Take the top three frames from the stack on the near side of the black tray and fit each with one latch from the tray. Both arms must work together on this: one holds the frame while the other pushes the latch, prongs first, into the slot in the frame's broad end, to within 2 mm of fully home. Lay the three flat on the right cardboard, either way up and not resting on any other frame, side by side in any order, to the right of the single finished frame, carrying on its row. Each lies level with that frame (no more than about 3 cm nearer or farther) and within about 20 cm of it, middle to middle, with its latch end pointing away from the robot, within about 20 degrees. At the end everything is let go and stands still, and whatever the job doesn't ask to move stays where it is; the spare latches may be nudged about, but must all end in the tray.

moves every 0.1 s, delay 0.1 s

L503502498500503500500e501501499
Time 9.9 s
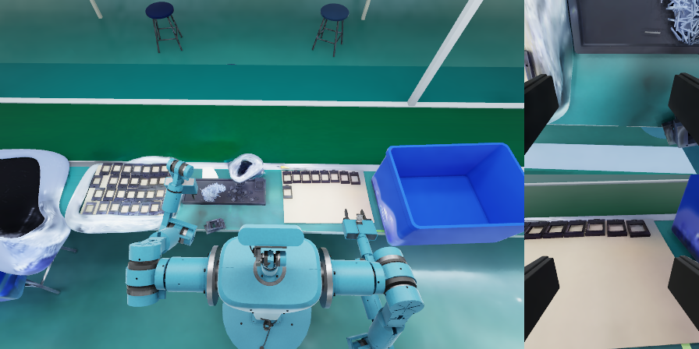C559 R610820388504536593600501496073e607805242 L397822408497600497600503498072e390795355

L512506494499511501500e505505495
L524511488499521501500e509509491
L535516482498530501500e513514486
L542519476498537501500e516516482
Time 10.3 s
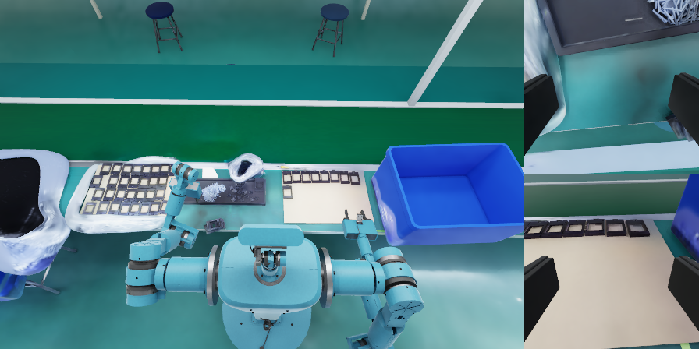C559 R611820388504536593600501495073e607805242 L406826404494600498595505469072e394799351

L547519471498541500500e518518479
L550518467498542498500e519517477
L550515465498540497500e519516477
L547512465499537497500e519514478
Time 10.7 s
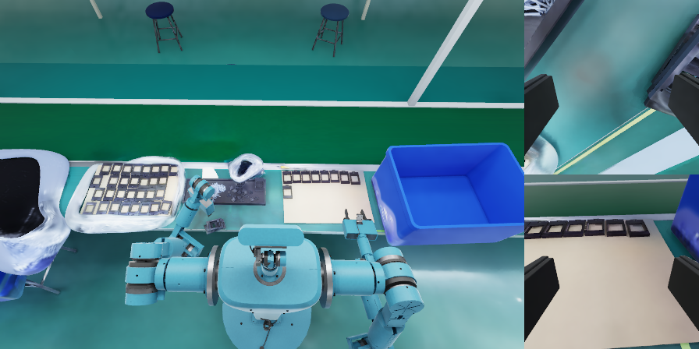C559 R611820388504536593600501495073e607805242 L423832392495600499565503424072e400805344

L541509469499532497500e516512480
L531506475499524497500e512508485
L519503484500514498500e507505490
L508502493500506499500e503502496
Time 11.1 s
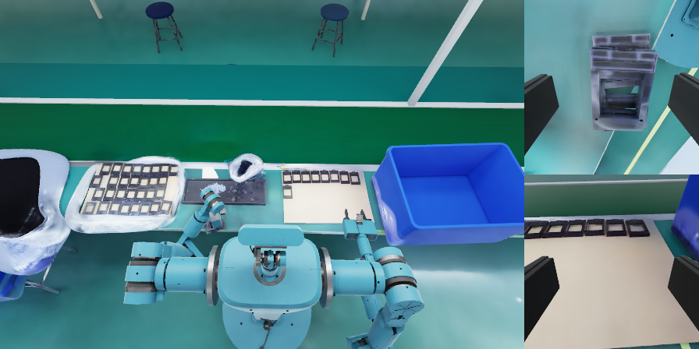C559 R611820388504536593600501495073e607805242 L437835381499600500529501404072e405809337

L502501498
hold
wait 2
L501503500499500500490
L500505500499500500490
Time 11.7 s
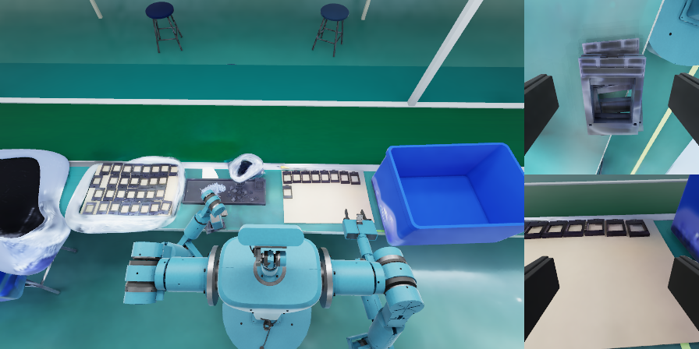C559 R611820388504536593600501495073e607805242 L438836380499600500526500403070e406810336

L499505500500500500495
L499504500
L499504500
L499504500
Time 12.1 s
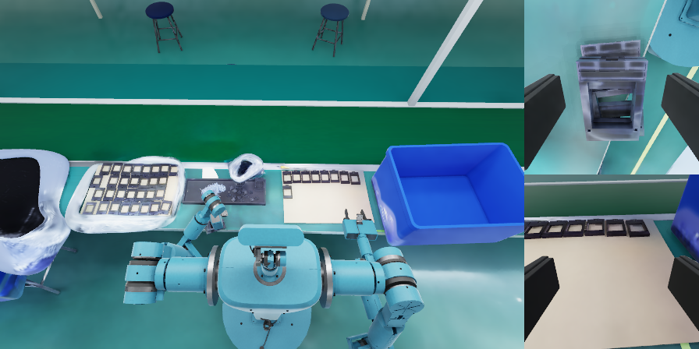C559 R611820388504536593600501495073e607805242 L438837380500600500526500403063e405810335

L499504499
L500502499
L500502500
L500503500
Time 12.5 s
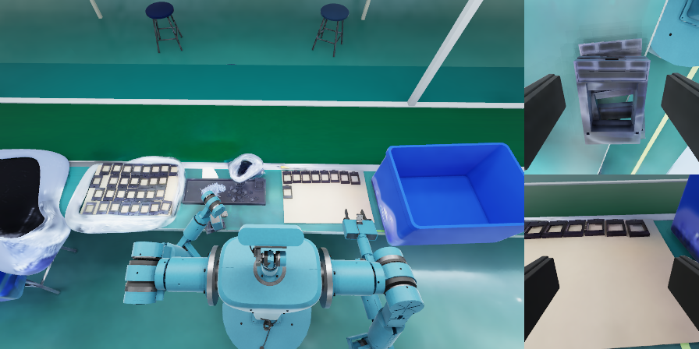C559 R611820388504536593600501495073e607805242 L438839380500600500526500403063e404810334

L500503500
L500502500
L500502500
L500503499
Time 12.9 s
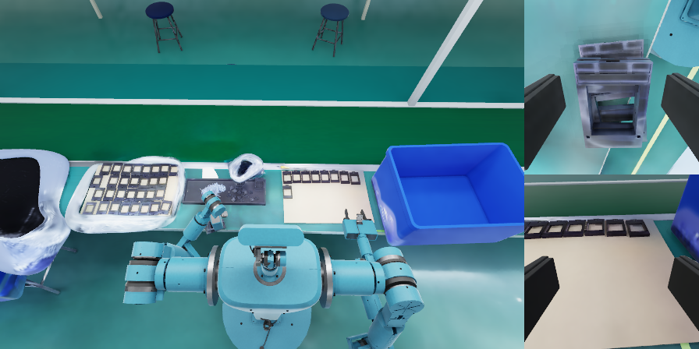C559 R611820388504536593600501495073e607805242 L438839380500600500526500403063e404810334

L501503499
L501503500
L500503500
L500502500
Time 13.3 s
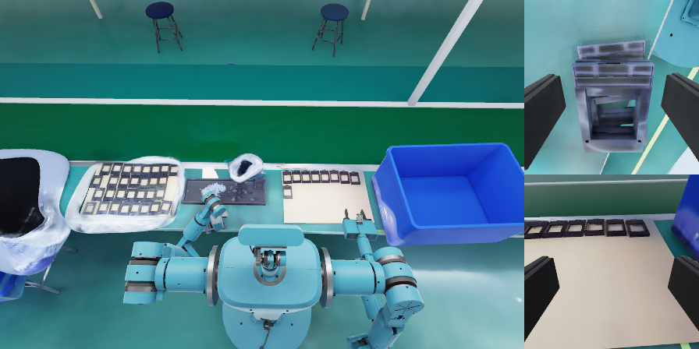C559 R611820388504536593600501495073e607805242 L438841380500600500526500403063e404811334

L500502500
hold
hold
hold
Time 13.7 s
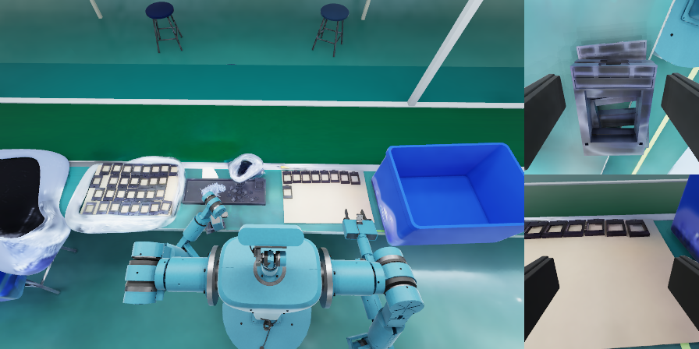C559 R611820388504536593600501495073e607805242 L438841380500600500526500403063e403811333

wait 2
L501502500
L501503500
L501504500
L501504500
L500503499
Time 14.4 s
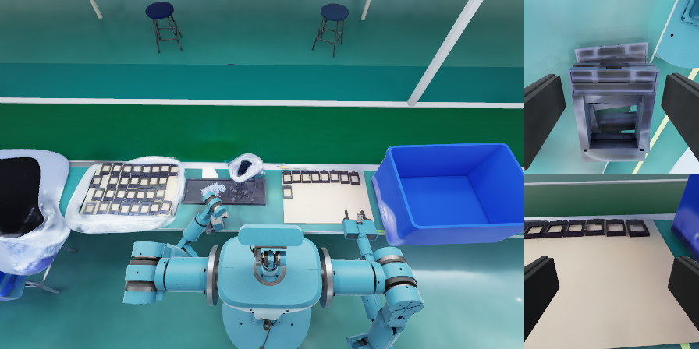C559 R611820388504536593600501495073e607805242 L438843380500600500526500403063e403811333

L500503499
L500501500500500500477
L500500500500500500477
L500500500500500500488
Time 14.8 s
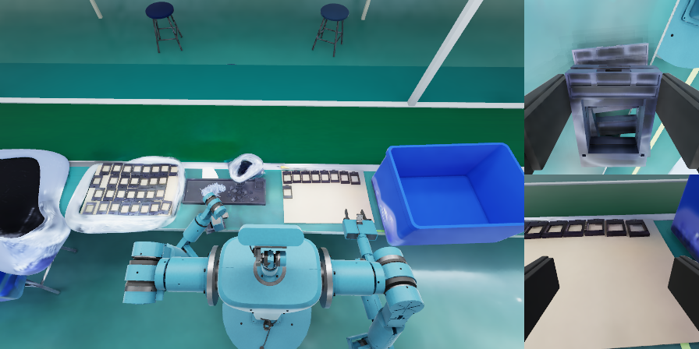C559 R611820388504536593600501495073e607805242 L438843380500600500526500403052e403811332

L500500500500500500489
L500500500500500500489
L500500500500500500489
L501496501
L502492501
L502486501
L501482501
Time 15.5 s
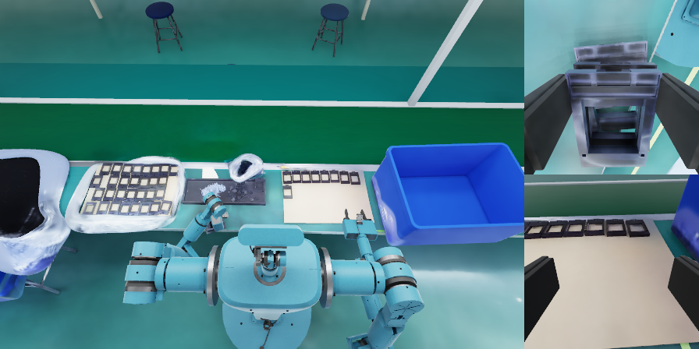C559 R611820388504536593600501495073e607805242 L438841380499600500526500403051e405811333

L501488501500476500490
L500497501500452500490
L502501499500447499490
L502500498500447499490
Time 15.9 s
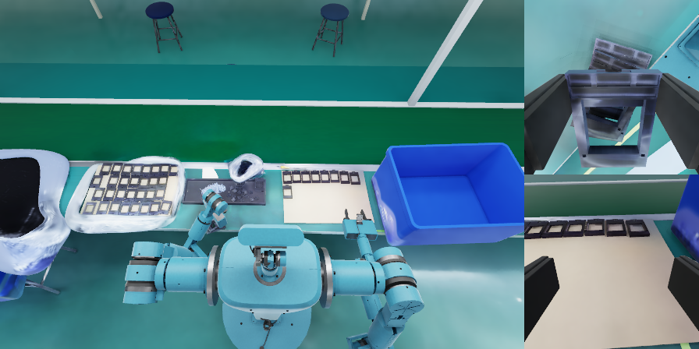C559 R611820388504536593600501495073e607805242 L439837381500600500574501433051e416811331

L502500498500447499490
L502500499500446499490e527497491
L502501499499446499490e522496494
L501500499499448500490
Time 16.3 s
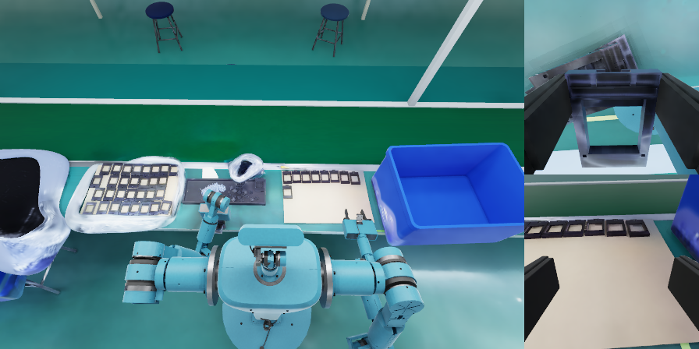C559 R611820388504536593600501495073e607805242 L439837381500600500600500500051e429810326

L502500499500447500490
L502500499500446500490e509498497
L501500499500471500490e498501501
L500500500500496500490
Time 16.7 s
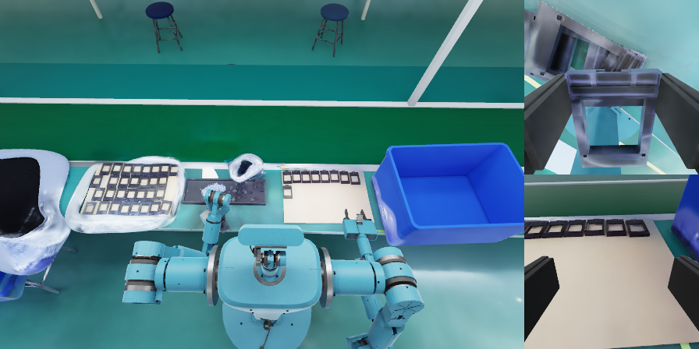C559 R611820388504536593600501495073e607805242 L440837381501600500572499569051e437808323

hold
hold
R494500503500499501500e500502503
R478501510499497505500e498506512
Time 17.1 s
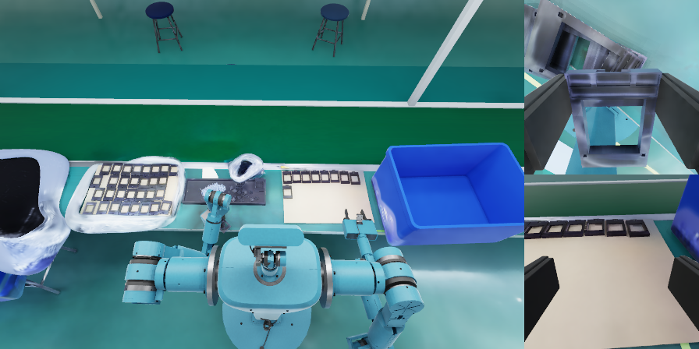C559 R610820388503536593600502496073e607805243 L440837381501600500571499570051e436808323

R455502518498495509500e497512524
R432500525497492513500e495516536
R412496528496488514500e494519548
R396491525495484514500e492518558
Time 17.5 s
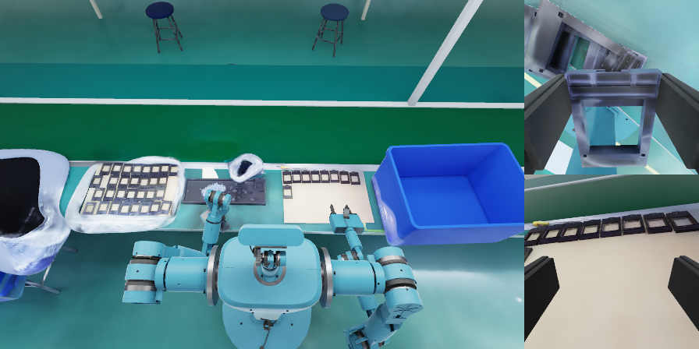C559 R588822397489539591598517505073e606810255 L440837381501600500571499570051e436808323

R383488518494481513500e490516565
R377486507492479509500e489512572
R378486493491477504500e488506577
R386489480492475498500e487499578
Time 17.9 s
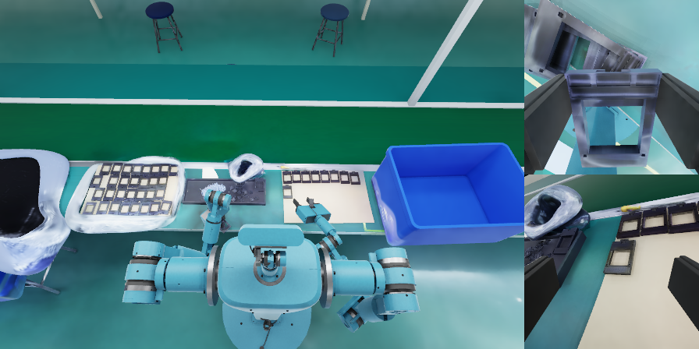C559 R538818402457546578589535529073e603816283 L440837381501600500571499570051e436808323

R401496470493476492500e486493577
R420504464494478488500e486486575
R442512463495480483500e486481570
R463519467497483480500e486478563
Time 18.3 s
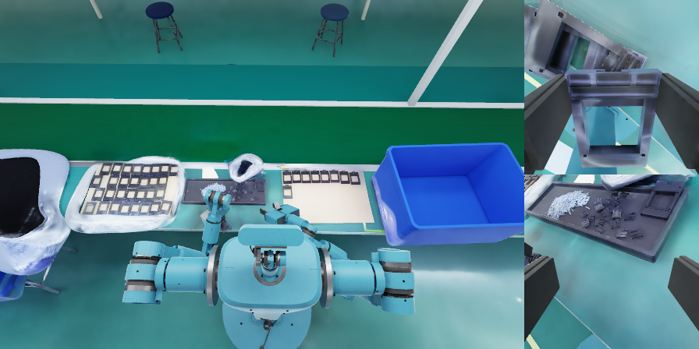C559 R499819389442561553579530553073e598812314 L440837381501600500571499570051e436808323

R480521474500486480500e488476554
R495521482501490480500e490477545
R504518489502493482500e491479536
R506513495502495487500e494484526
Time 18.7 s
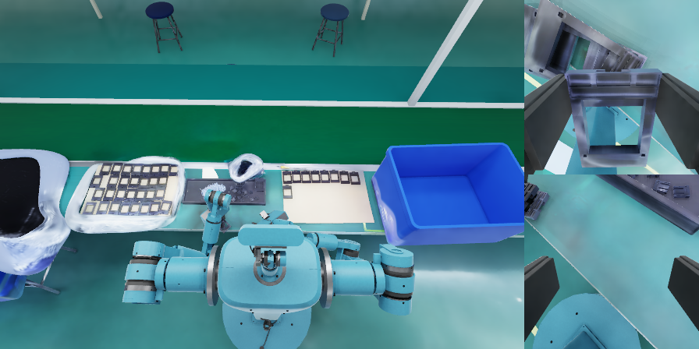C559 R492829379454578541574508567073e593803336 L440837381501600500571499570051e436808323

R505508498502498492500e496490515
R502503500501500497500e498496506
hold
hold
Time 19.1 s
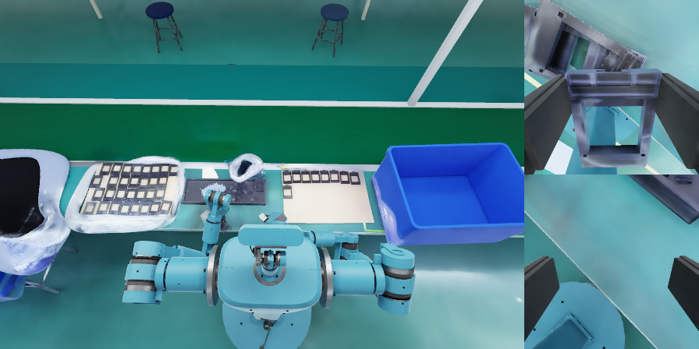C559 R493832378461582541573500569073e592799342 L440837381501600500571499570051e436808323

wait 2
L503500503e499500501
L511498509502501499490e498499506
L522496516503502498490e496498511
L533494521504503498490e494496517
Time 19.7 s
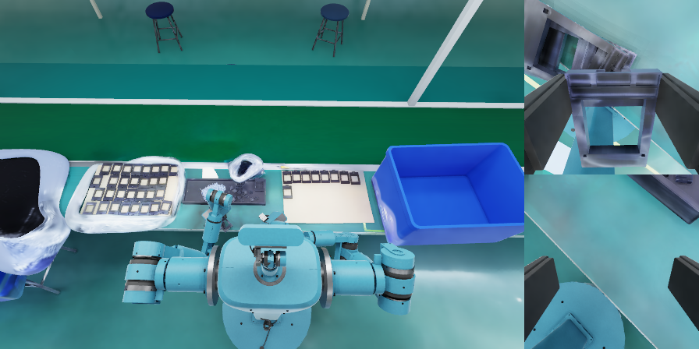C559 R493832378461582541573500569073e592799342 L444837383502600501572498570051e435808325

L541492523504503498490e493494522
L545493520503503498490e493492525
L547495514502503498490e492491526
L547498508e491490527
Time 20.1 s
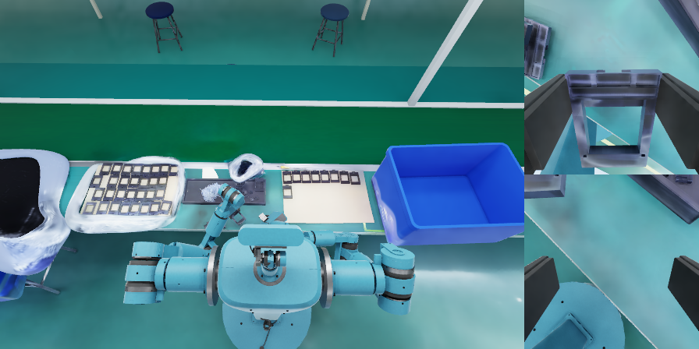C559 R493832378461582541573500569073e592799342 L462834391506600506574492567051e433805334

L542501502499502501490e492488527
L535504496498501502490e493488526
L528506493498499502490e493488523
L520508491497499503490e493489520
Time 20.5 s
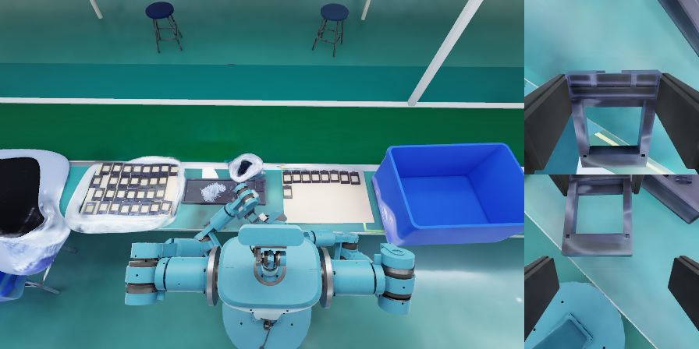C559 R493832378461582541573500569073e592799342 L480835390506600503574493567051e430801345

L514509491497498504490e495490517
L508507493498498503490e496492512
L504504496e497496507
L501502499e499498503
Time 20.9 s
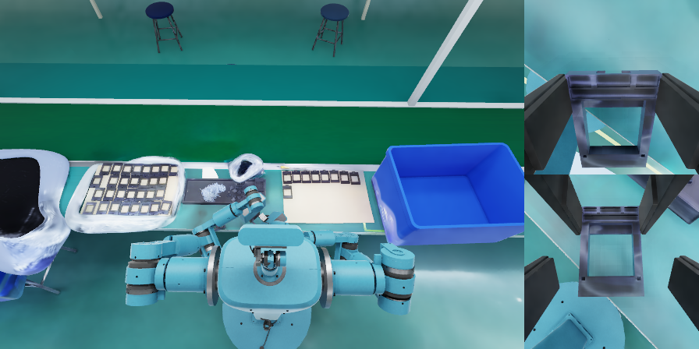C559 R493832378461582541573500569073e592799342 L486839386502600500573499569051e428797351

hold
hold
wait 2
R499502501500500500492
R499505501500499500492
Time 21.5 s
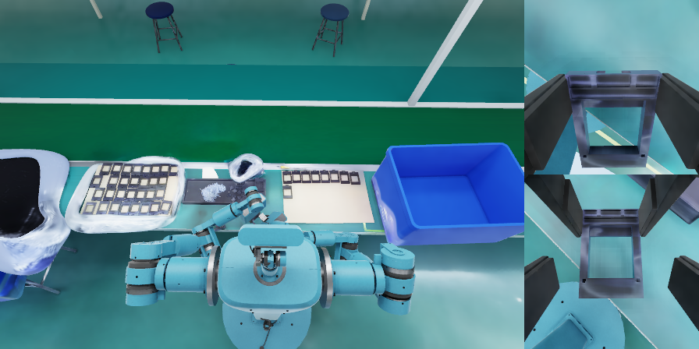C559 R493832378461582541573500569071e592799342 L486839386502600500573499569051e428797352

R499505501
R499505501
R499505501
R499504500
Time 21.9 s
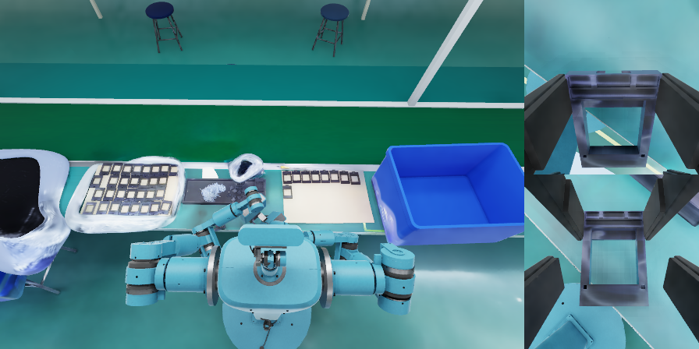C559 R492833378460582541572501569066e592799342 L486839386502600500573499569051e428797352

R500504500
R499503501
R499503501
R500503500
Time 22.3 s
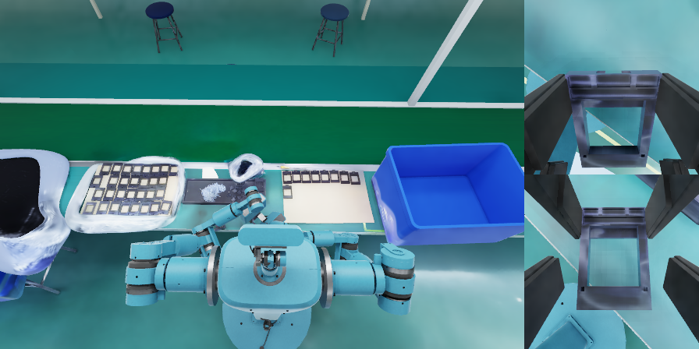C559 R492835379460582541572501569066e592800342 L486839386501600500573499569051e428797352

R500502500
R500502500
R500502500
R500502500
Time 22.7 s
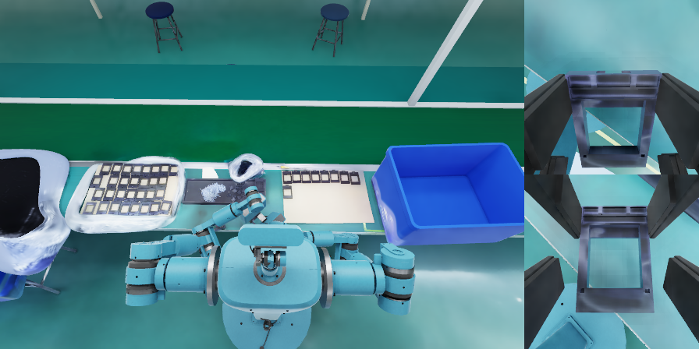C559 R492836379460582541572501569066e592800341 L486839386501600500573499569051e428797352

R500503500
R500503500
R500502499
R500502499
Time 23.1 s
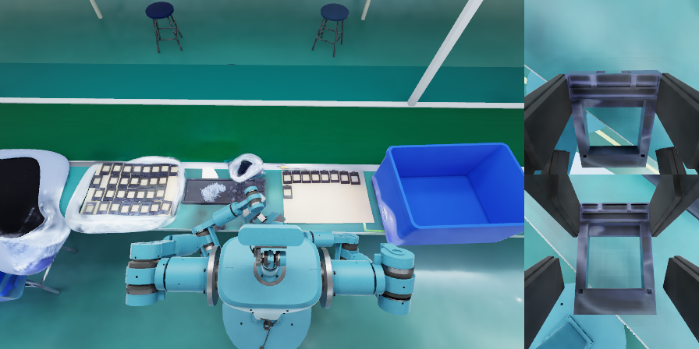C559 R492836379460582541572501569066e592800341 L486839386501600500573499569051e428797352

R500503500
R500503500
hold
R500501500500500500475
